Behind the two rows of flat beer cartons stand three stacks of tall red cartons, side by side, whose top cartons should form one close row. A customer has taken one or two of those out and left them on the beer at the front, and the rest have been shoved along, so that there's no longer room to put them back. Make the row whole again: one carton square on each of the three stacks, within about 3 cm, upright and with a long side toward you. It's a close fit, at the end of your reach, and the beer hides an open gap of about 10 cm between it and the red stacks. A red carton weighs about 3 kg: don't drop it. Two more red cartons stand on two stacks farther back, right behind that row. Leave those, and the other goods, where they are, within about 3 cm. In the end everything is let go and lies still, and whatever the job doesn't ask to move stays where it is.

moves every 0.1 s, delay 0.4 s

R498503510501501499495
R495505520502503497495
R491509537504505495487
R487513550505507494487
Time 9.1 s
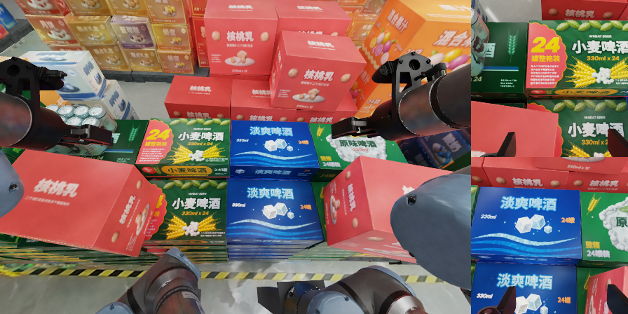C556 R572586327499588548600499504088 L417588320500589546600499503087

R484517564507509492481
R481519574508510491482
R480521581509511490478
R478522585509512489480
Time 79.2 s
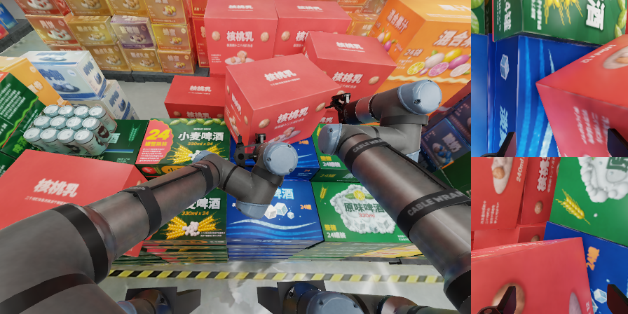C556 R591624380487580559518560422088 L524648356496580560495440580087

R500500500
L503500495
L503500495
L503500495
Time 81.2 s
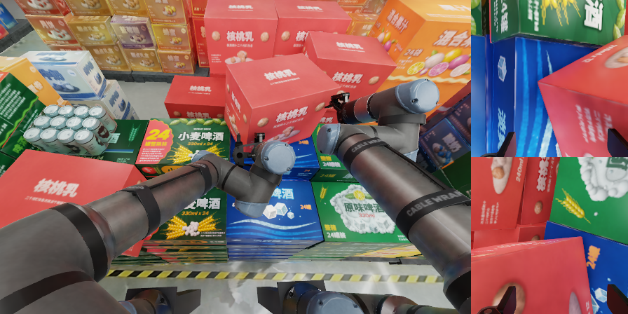C556 R590624380488580559517560422088 L523648357497580560495440580087

R498500501 L497501506500501500500
R498500501 L496501506
R498500501500501500500 L496501507
R498500501 L496502507500502500500
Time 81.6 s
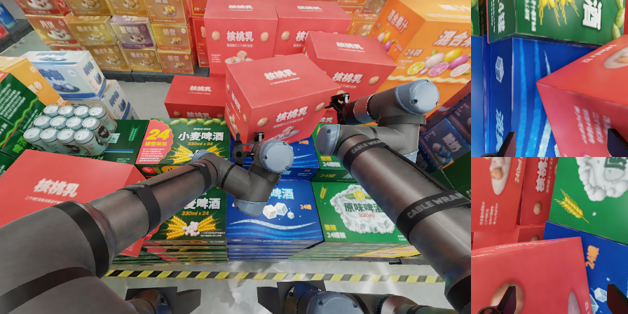C556 R590624380488580559516560422088 L523648358497580560496440580087

R497500502500502500500 L496502508
R497500502 L495502508
R497500501 L495502508
R498500501 L495502508499502500500
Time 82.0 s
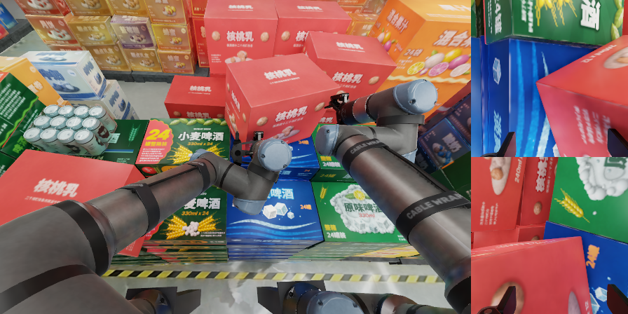C556 R590624380489580559516560421088 L522648359498580560497440580087

R498500501500501500500 L495501508
R498500501 L495501508
R500500500 L500500500500500500500
hold
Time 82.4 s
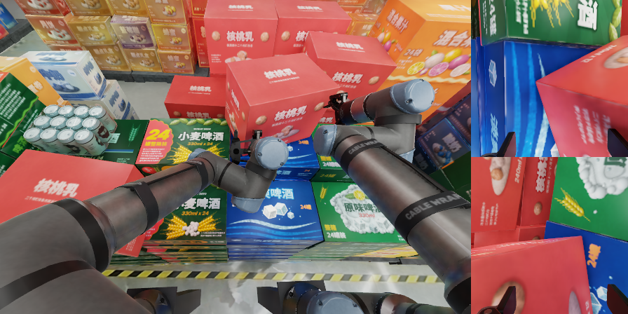C556 R589624381490580559514560421088 L521648360499580561498439580087

hold
hold
hold
hold
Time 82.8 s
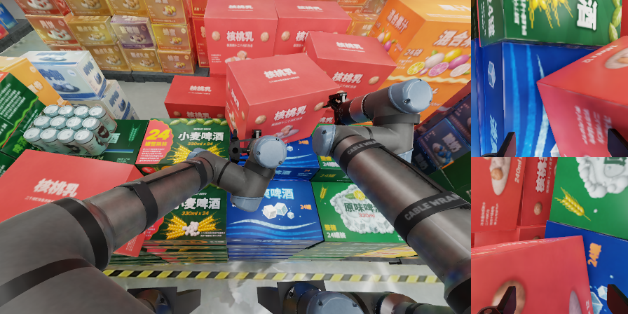C556 R588624381490580559514560421088 L521648361499580560498440580087

hold
hold
hold
hold
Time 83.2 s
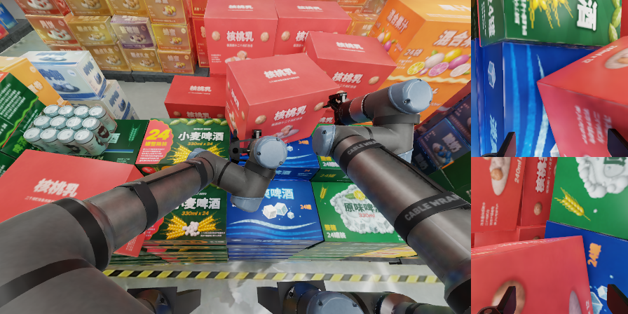C556 R588624381490580559514560421088 L521648361499580560498440580087

hold
R499500501500499500500
R499500501500498500500 L499501501
L499501501
L499501502
L499501502
R501500500 L499502502
R500500500 L498501503
R500500500500501500500 L498501503499501501500
L497501504
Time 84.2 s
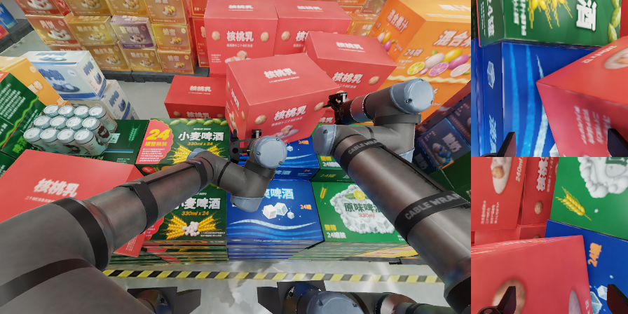C556 R588624381489580559515560421088 L521648361499580561498439580087

R499500501 L497501504
L497501505
R500500500 L500500500
hold
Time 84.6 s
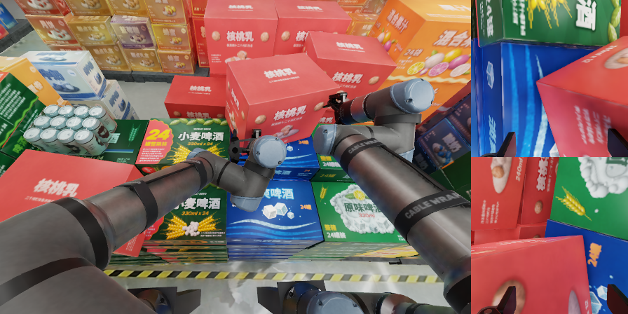C556 R588624381489580559515560421088 L521648361499580560498440580087

hold
L503500496
L503500496
L503499496
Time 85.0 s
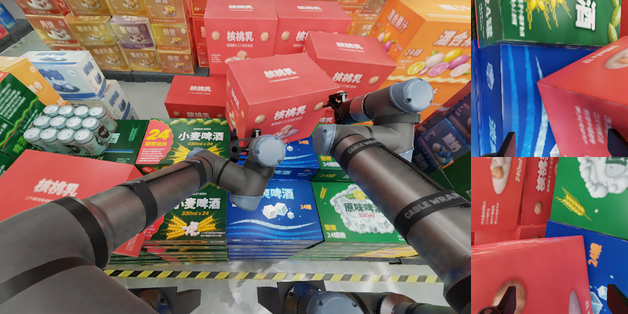C556 R588624381489580559515560421088 L520648361499580560499440580087

L502499497
L501499498
hold
hold
L500500500501499499500
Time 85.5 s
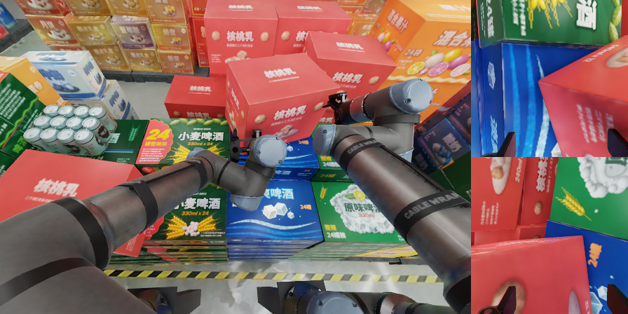C556 R588624381489580559515560421088 L521649361499580560499440580087

L499500501
L498499502
L498499503
L498499504
L497499504
R499500500 L498498505
R499500500500501501500 L498498505
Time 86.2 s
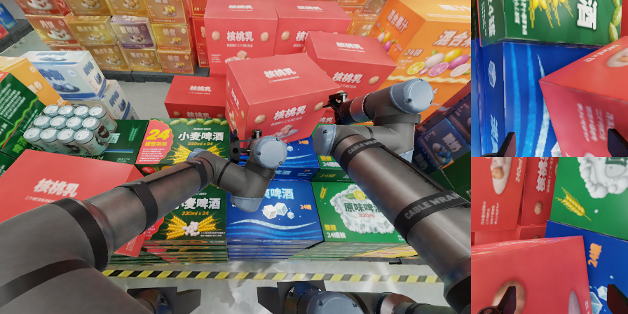C556 R588624381489580559515560421088 L521648360499580560498440580087

R499500500 L498497505
R498500501 L498498505500501500500
R498500501 L498497506
R498500501500501500500 L497497506
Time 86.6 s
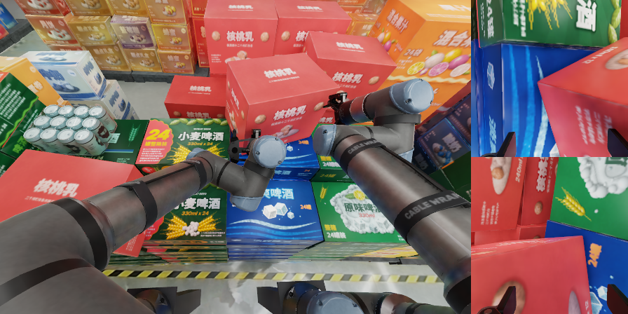C556 R588624381489580559515560421088 L520648361499580560498440580087

R498500501 L497497507500502500500
R498500501 L497497507
R498500501500502499500 L497498508
R498500501 L497498508
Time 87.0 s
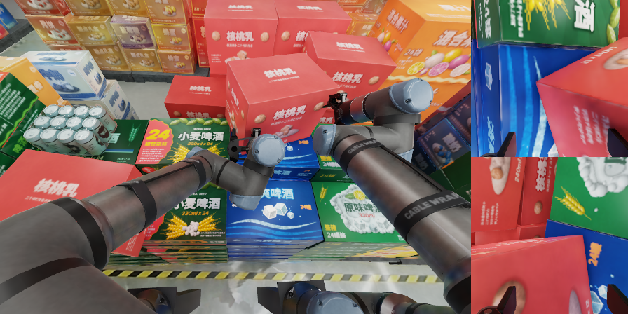C556 R588624381489580559513560421088 L520648362499580560498440580087

R498500501 L496499508501502500500
R499500501 L496499509
R499500501500501500500 L496500509
R499500501 L496500509
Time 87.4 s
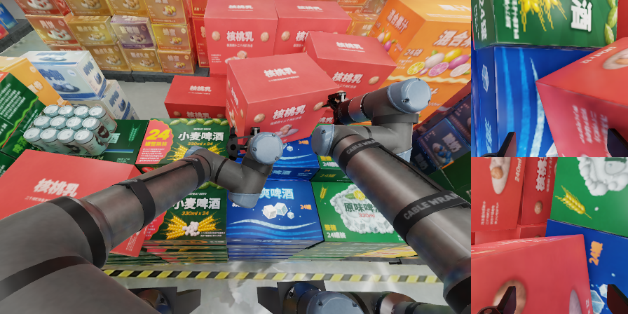C556 R587624381490580559513560421088 L519647363500580560499440580087

R498500501500502500500 L496501508500502500500
R498500502 L496501508
R498500502 L496501508
R500500500 L500500500500500500500
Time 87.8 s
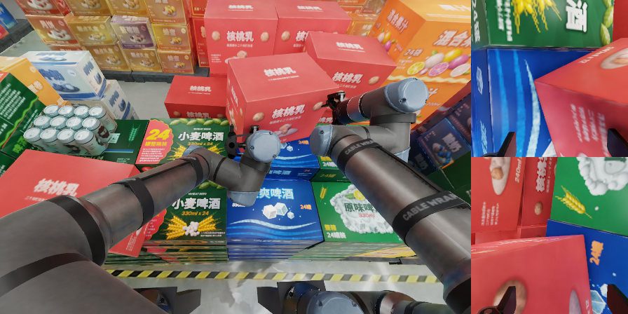C556 R587624382491580559512560421088 L519647364501579561500439579087

R500500500
hold
hold
hold
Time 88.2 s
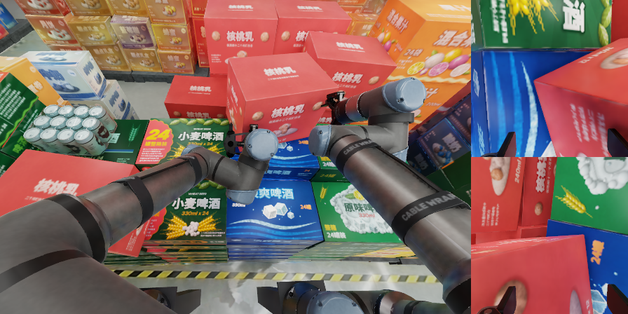C556 R586624382492580559511560421088 L518647366502579561501439579087

hold
hold
hold
hold
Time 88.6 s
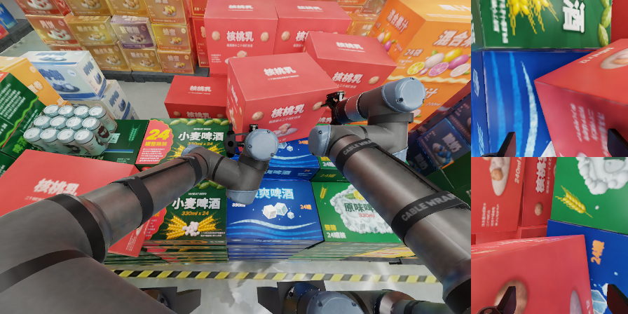C556 R586624382492580559511560421088 L518647365501579561501439579087

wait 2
R500500500500499500500 L499501501
R501500500500498500500 L499502502499500501500
L499503502
R501500500 L500504503
R501500500 L500504503
R501501500 L500504503499501500500
R501501500500501500500 L499503503
R500501500 L499502503
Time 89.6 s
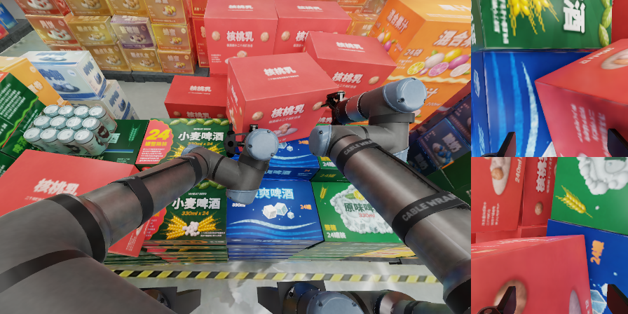C556 R587624382491580559512560421088 L518647365501580561501439580087

L499500504
R499500501 L498499505
R500500500 L500500500
hold
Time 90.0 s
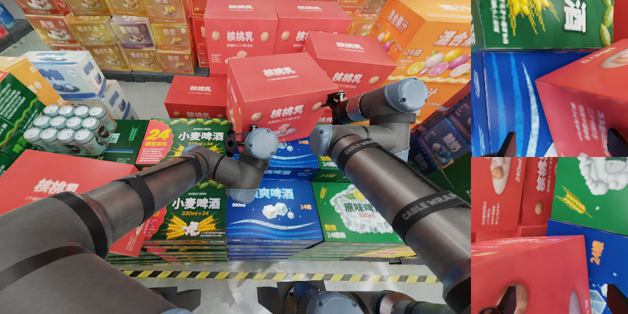C556 R587624382491580559512560421088 L518648366501580560502440580087

L502502496
L502502496
L502502496
L502502497
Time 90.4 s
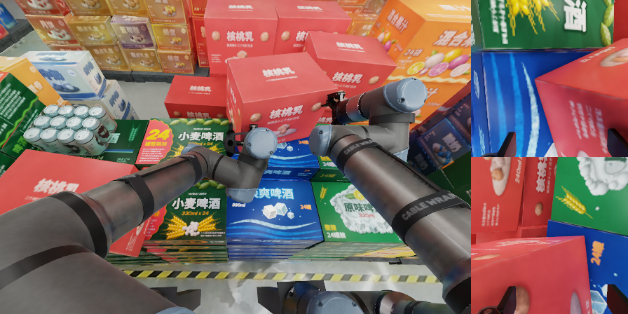C556 R587624382491580559511560421088 L518648366502580560502440580087

L501501498
hold
hold
hold
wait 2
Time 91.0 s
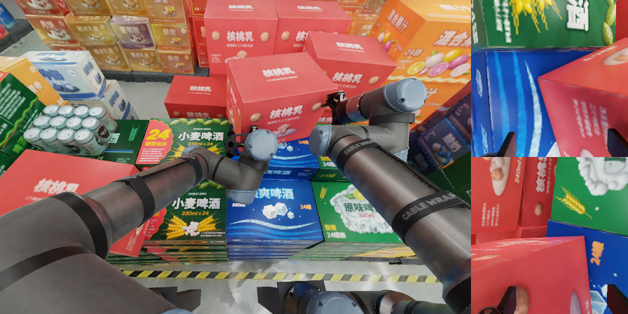C556 R587624382491580559511560421088 L518648365502580560502440580087

L500497496
L501494492
L498489486500497498500
L496486481500495497500
L491481478500490494500
L486478476500487492500
L481475478499483489500
L477473480499480486500
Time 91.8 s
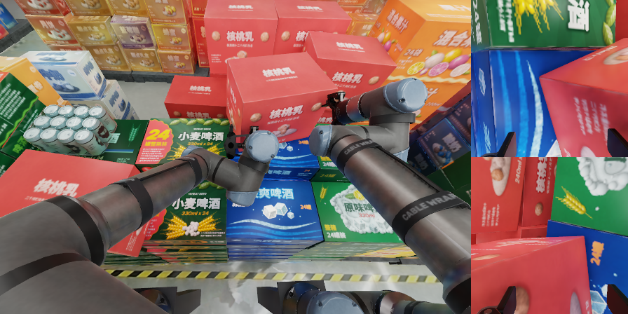C556 R587624382491580559512560421088 L518647363501580560501440580087

L475470484498478484500
L475467487497477483500
L477464491495476482500
L479462494494477481500
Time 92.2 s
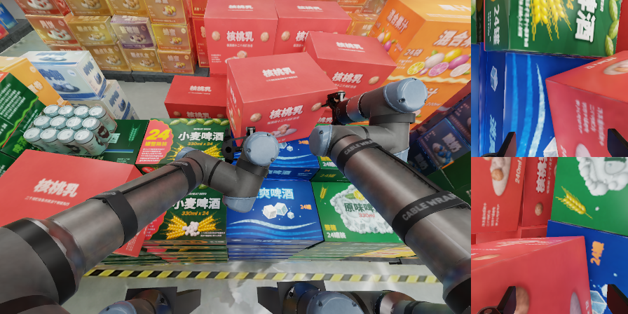C556 R587624382491580559512560421088 L516642358500580560489440580087

L482459498493477481500
L484457501493477481500
L487456506492477481500
L489455510492477481500
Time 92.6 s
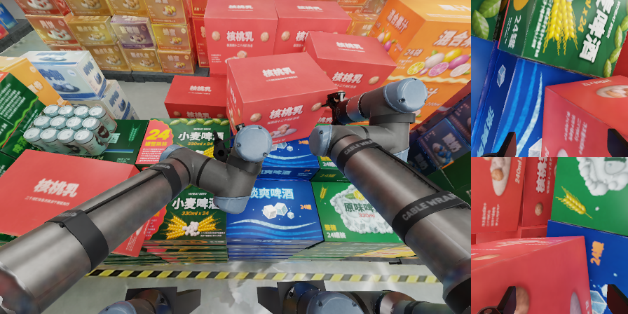C556 R587624382491580559512560421088 L510635355500581558467445577087

L492456515492477481500
L495456520492477481500
L498460525493478482500
L501464529494478483500
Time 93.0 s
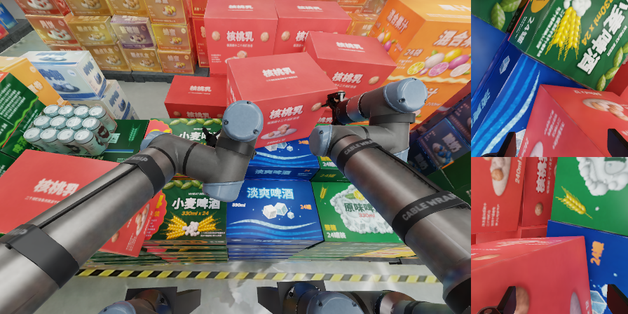C556 R587624382491580559512560421088 L506625355503584553445457571087

L504472530495481486500
L507478531497484489500
L508485527498488492500
L508491523499492495500
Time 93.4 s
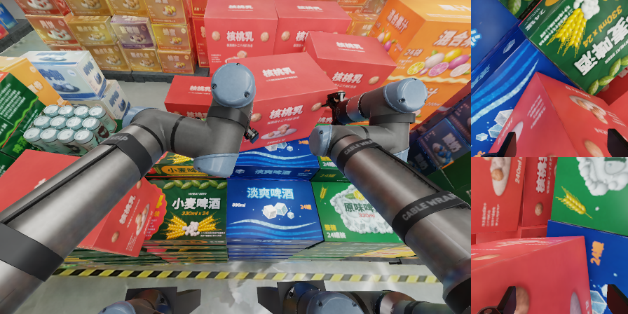C556 R587624382491580559512560421088 L504614359506587549426471561087

L506495516499495497500
L504498511499497499500
L503500506
L502500503
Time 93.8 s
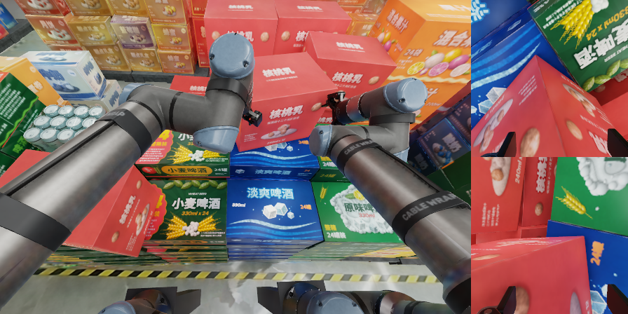C556 R587624382491580559512560421088 L506608366508588548416481551087

L501501502
hold
hold
hold
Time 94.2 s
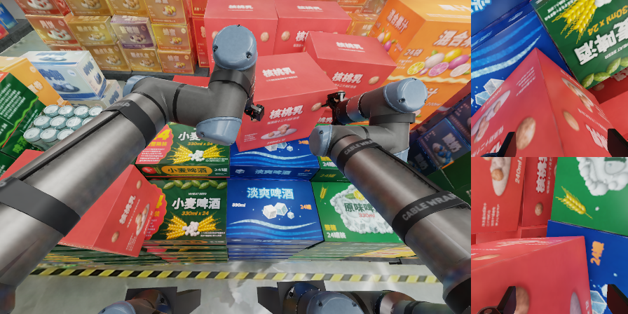C556 R587624382491580559512560421088 L507607369508588547414482548087

hold
hold
hold
R500500499 L501500502
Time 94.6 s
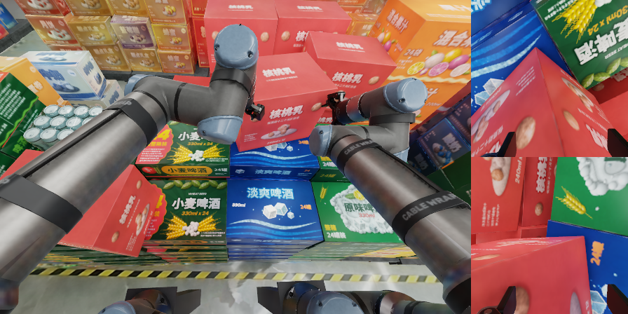C556 R587624382491580559512560421088 L507608370508588547414482548087

R501500499500499500500 L502501504
R502500498 L504503507
R503500497500498500500 L506504510
R503500496 L508505514
R503500496500498500500 L509506516
R502500497 L509506517500501499500
R502500498 L509506517
L508505515
L507505513
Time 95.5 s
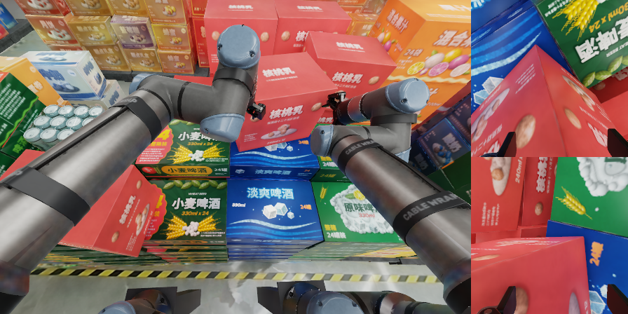C556 R587624381491580559513560421088 L508609372508588547414482548087

L505503509500500500491
L504502506500500500491
L502501503500500500491
L501500502
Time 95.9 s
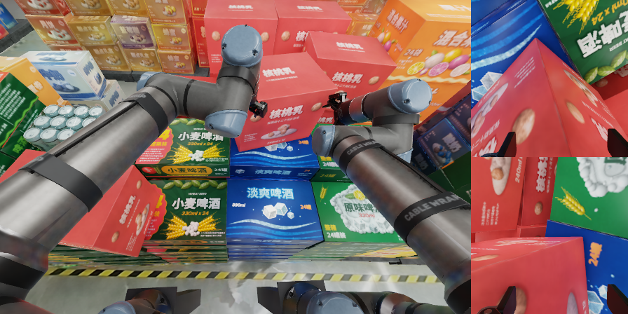C556 R588624381490580559513560421088 L510610376509588547414483548087

L500500501501500500495
hold
hold
hold
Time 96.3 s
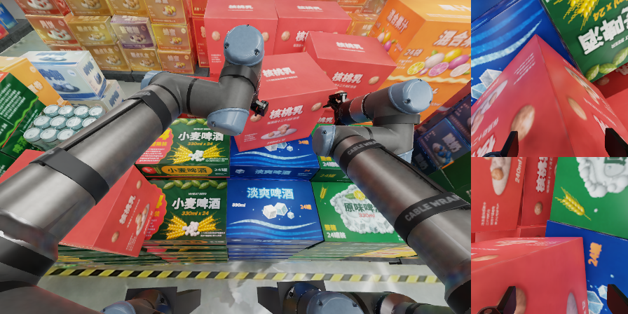C556 R588624381490580559513560421088 L511611377509588547414483548081

hold
hold
hold
hold
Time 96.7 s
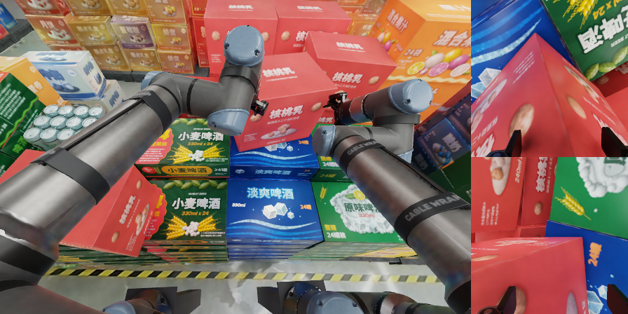C556 R588624381490580559513560421088 L511611378509588547414483548078

L500499500500500500494
L500499500500500500494
L500499500499500500494
hold
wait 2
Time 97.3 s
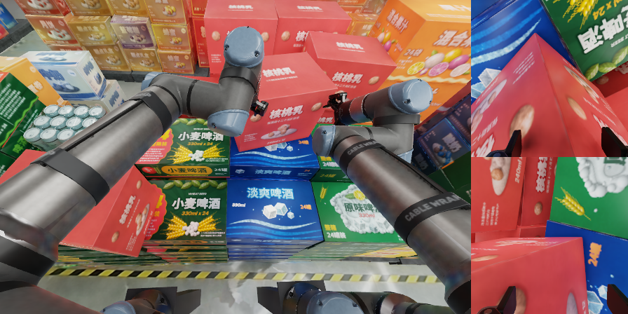C556 R588624381490580559513560421088 L511611378509588547414483548078

hold
hold
hold
L500502500
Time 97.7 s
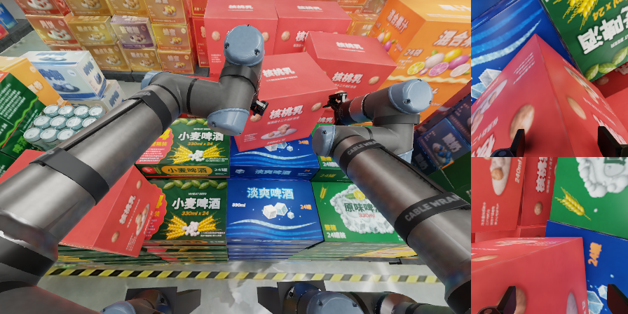C556 R588624381490580559513560421088 L511610377509588547414483548072

hold
hold
L500501500501500500494
L500501500500500500494
L500501500500500500494
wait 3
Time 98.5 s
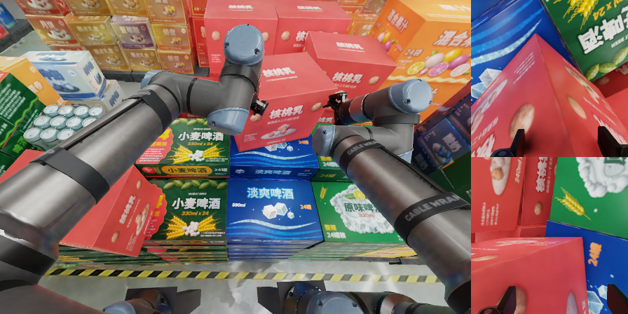C556 R588624381490580559513560421088 L511611378509588547414483548072

hold
hold
hold
hold
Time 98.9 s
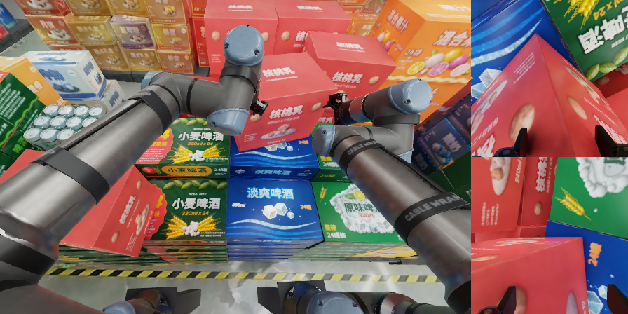C556 R588624381490580559513560421088 L511611378509588547414483548068

hold
hold
L500500500500500500492
L500500500500500500492
L500500500500500500492
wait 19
R499499500 L500499501
R499498500 L500498502
R499498501 L500498504500501500490
R498498501 L499498506
R498498502500501500500 L499498509500502500490
R498499503 L498498511500503500490
R497499503500502500500 L498499512500503500490
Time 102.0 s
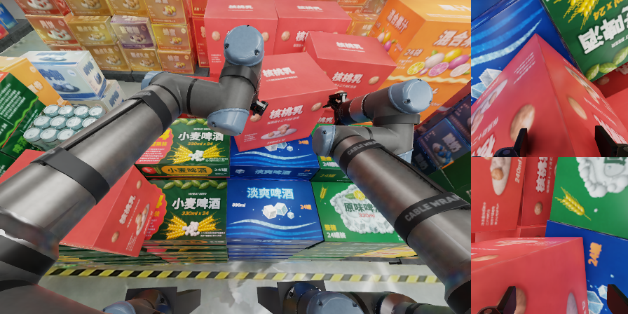C556 R588624381490580559513560421088 L511611378509588547414483548068

R497500504 L497499514500504500490
R496500504500503500500 L496498512500504500490
R496500505 L496498515500505500490
R496499505500503500500 L496497514500505500490
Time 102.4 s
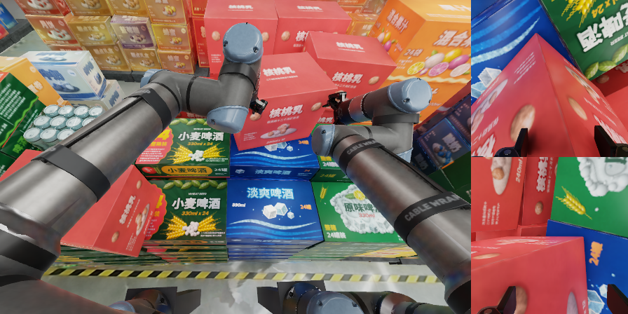C556 R588624381490580559513560421088 L511610379509588547415483549066

R500500500500500500500 L500500500500500500490
R500500500
L502501493
L501500490
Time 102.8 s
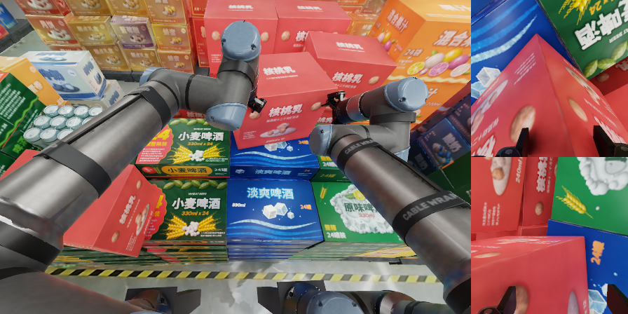C556 R587624382491580559511560421088 L511610380510588546416483551065

L503499486
L504498488
L504498490500500500460
L503498494500500500460
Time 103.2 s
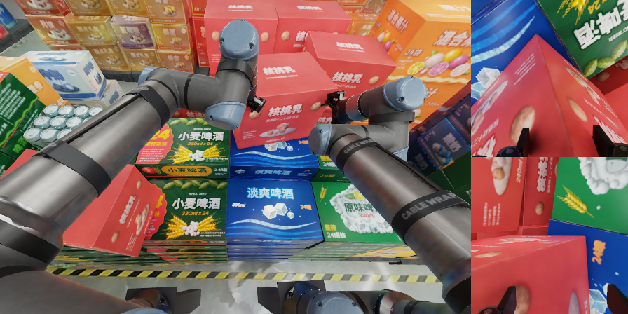C556 R586624382491580559511560421088 L510610380510588546416483552064

L503498496500501500460
L502498497500501500460
L502498498500501499460
L502499499500501500460
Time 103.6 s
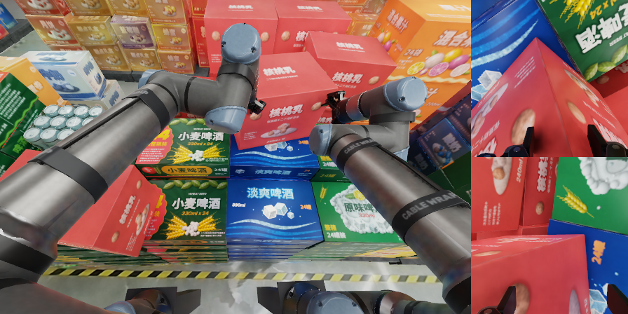C556 R587624382491580559512560421088 L510611378509588546415483550055

L502499499500500499460
L501499500500500500460
L501499500500500500460
L501499500500500500537
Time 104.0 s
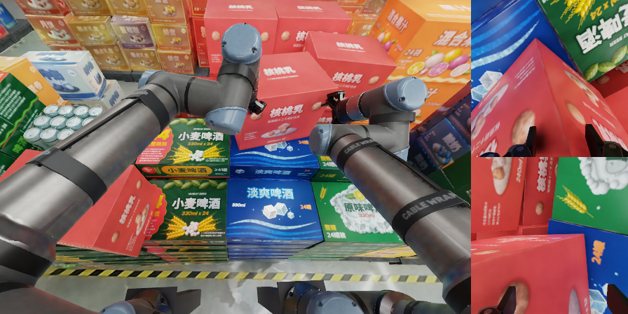C556 R587624382491580559512560421088 L511610377509588546416482551051

L501499500500500500537
L501499500500500500537
L501499500500500500537
L501499500500500500537
